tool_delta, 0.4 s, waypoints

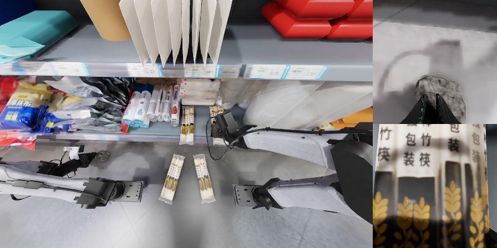R 188 551 277, 3 83 56, 100 -1 -3, 68. L -592 671 164, 19 70 69, 98 -19 -8, 10. Camera 740, 0 87 50, 100 0 0

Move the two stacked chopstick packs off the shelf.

R494499455500499499459 L518542468503489496490
